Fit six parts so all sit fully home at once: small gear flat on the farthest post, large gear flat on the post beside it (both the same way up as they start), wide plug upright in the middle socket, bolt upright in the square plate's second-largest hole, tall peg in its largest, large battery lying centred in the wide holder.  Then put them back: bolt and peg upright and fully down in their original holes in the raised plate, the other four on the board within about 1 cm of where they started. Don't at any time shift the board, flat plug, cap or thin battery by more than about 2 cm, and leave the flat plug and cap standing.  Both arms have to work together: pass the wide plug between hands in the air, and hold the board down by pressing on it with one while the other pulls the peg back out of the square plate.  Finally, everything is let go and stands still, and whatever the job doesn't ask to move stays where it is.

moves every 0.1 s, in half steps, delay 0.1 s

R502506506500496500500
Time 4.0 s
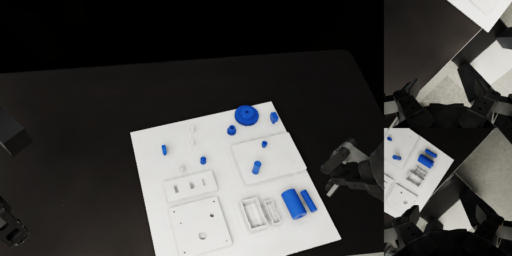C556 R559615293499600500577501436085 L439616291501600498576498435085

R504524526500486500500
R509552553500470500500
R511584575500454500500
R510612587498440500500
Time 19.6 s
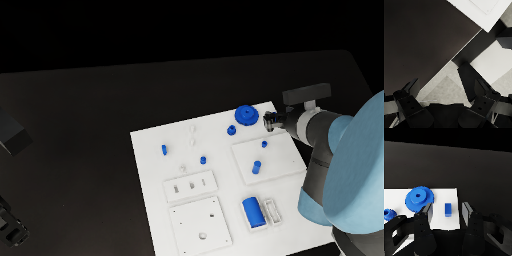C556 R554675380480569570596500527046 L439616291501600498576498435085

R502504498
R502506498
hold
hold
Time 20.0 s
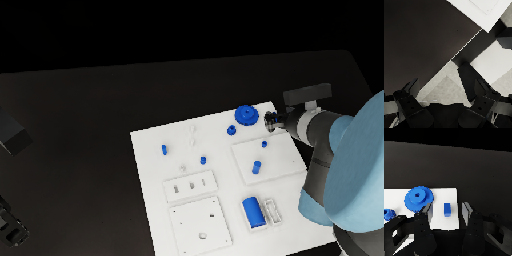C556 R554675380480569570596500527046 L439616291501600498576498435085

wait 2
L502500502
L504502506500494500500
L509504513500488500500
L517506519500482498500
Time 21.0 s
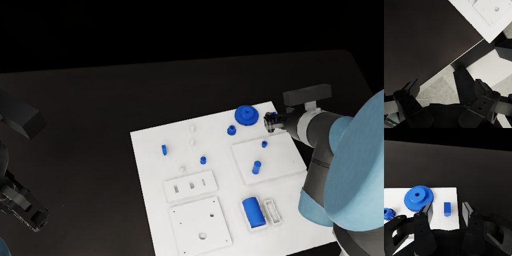C556 R554676380480569570596500527046 L442618296502600497586497449085

L543516547498458496500
L545518549498454496500
L549522551496450498500
L551524551498448498500
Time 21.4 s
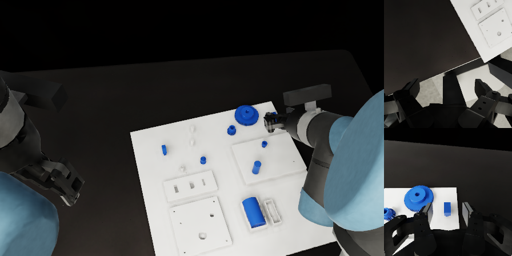C556 R554676380480569570596500527046 L450622303504600497596495474085

L555528554496446498500
L557530554496446496500
L559534554496444496500
L559536552496444496500
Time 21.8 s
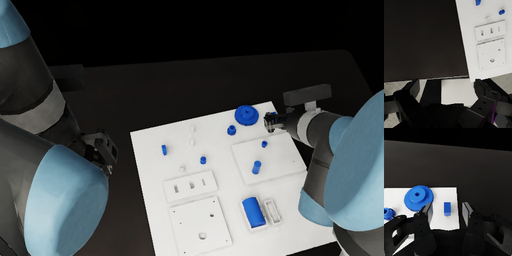C556 R554676380480569570596500527046 L459628313507600496600493508085

L559538552494442498500
L559540550494444498500
L559542548494444498500
L557542546494446498500
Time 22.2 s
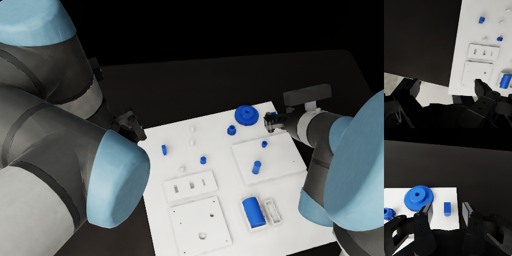C556 R554676380480569570596500527046 L468635321510599495590493542085

L555542544492448497500
L553542540492450497500
L552542536492452497500
L548540531494454498500
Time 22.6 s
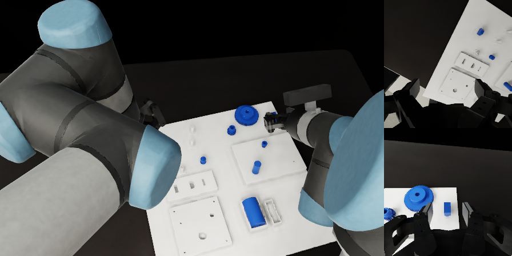C556 R554676380480569570596500527046 L478643328513599494572495569085

L544538529494458500500
L540536525494464500500
L537532522494468500500
L533526518496474498500
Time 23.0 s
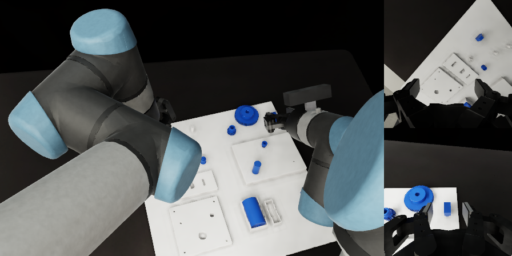C556 R554676380480569570596500527046 L485650333514599493552498585085

L527520516496478498500
L521516511498484500500
L513510509498490500500
L508502505
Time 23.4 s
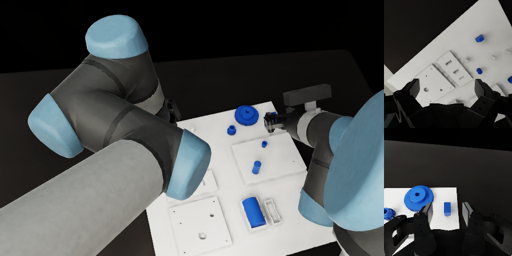C556 R554676380480569570596500527046 L488654335516599493540500591085

L504500504
L502498502
L502498504
L502498502
hold
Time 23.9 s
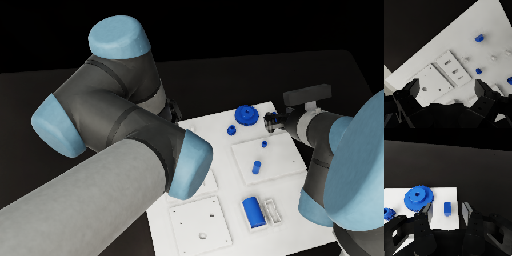C556 R554676380480569570596500527046 L489654336516599493540500592085

hold
hold
R500506500500500500481
R500510498500500500481
R500514498500500500482
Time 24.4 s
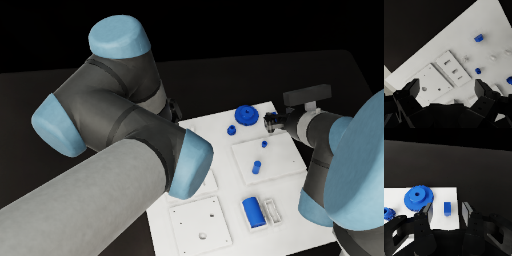C556 R554676380480569570596500527039 L489654336516599493539500592085

R500512498
R500512500
R500510500
R500510500
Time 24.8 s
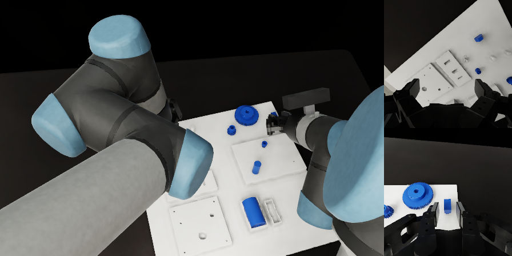C556 R554678380480569570596500527027 L489654336516598493539500592085

R500508500
R500508500
R500506500
R500506500
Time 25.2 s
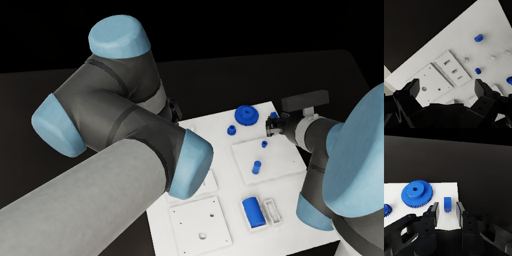C556 R554680380480569570596500527027 L489654336516598493539500592085

R500506500
R500506502
R500506502
R500506502
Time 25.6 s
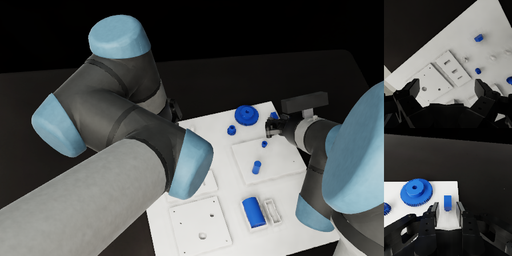C556 R554681380480569570596500527027 L489654336516598493539500592085

R500504500
R500504502
hold
R500504502
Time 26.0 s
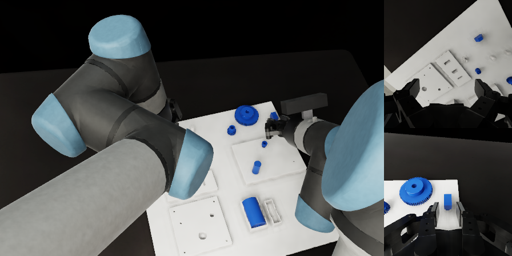C556 R554682379480569570596500527027 L489654336516598493539500592085

R500504502
R500504502
R500504502
hold
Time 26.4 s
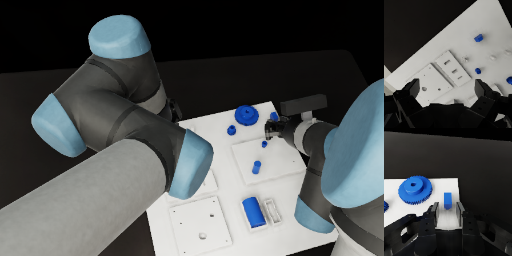C556 R554683379480569570596500527027 L489654336516598493539500592085

hold
hold
hold
R500498502500500500473 L509502509
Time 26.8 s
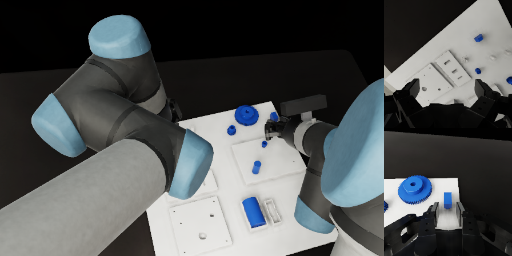C556 R554683380480569570596500527027 L489654336516598493539500592085

R500498500500500500473 L517504515
R500494502500500500473 L525506520500500500492
R500486502500500500487 L525506520500500500492
R492482495500494500488 L527504522500500500485
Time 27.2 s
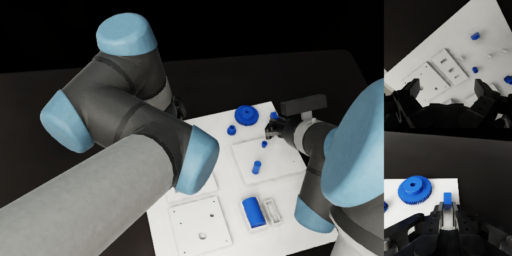C556 R554683380480569570596500527012 L492655338516598493539500592081

R483480489500488500488 L526504524500500500492
R475480482500484500488 L526506524500500500493
R477480482500484500490 L525506520
R477482480500480500490 L525506520
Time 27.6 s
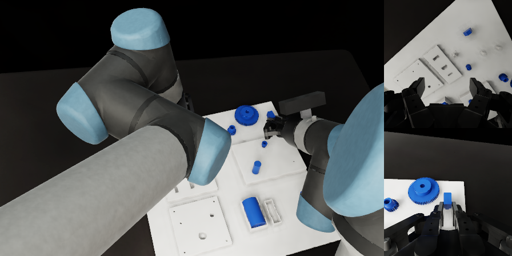C556 R551680378475569568594500534012 L496656342516598493539500592070

R477484480500476500490 L525504520
R475486480500474500490 L525506522500500500492
R477486480500476500490 L525506522500500500492
R475486478500476500490 L525506522500500500485
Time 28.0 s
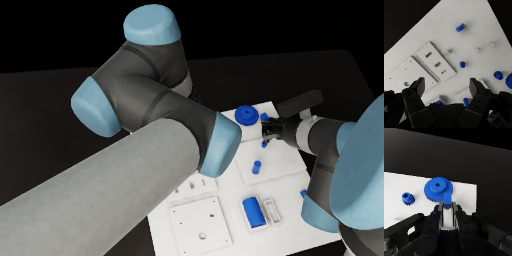C556 R547678375466569564588500547012 L500656345516598493539500592066

R475486478500476500490 L527506522500500500492
R473486478500476500490 L527506522500500500493
R475486480500478500490 L527506522
R475486478500478500490 L525506522498502500492
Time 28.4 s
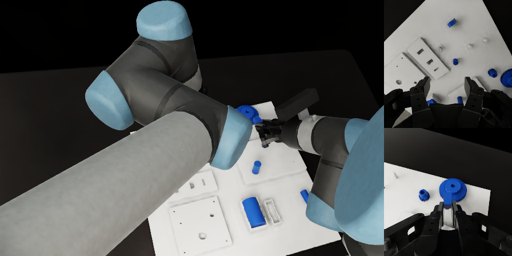C556 R542676371457569558580500560012 L504657349516598494539499592054

R475486478500478500490 L525506520498502500492
R476486476500478500490 L527508522500500500493
R477486478500478500490 L525508520
R477486478500478500490 L525508522500500502492
